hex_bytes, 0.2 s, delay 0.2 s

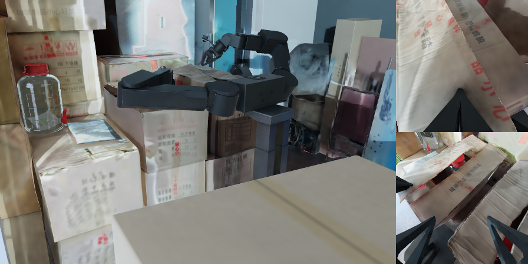R 41 288 1871, -66 73 19, 27 0 96, 99. L -168 421 1686, -10 73 67, 99 0 15, 0. Camera 1343, 0 34 94, 100 0 0

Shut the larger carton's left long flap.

8017FC80680E80980000C84E7CD6FC7F57B17FDD99
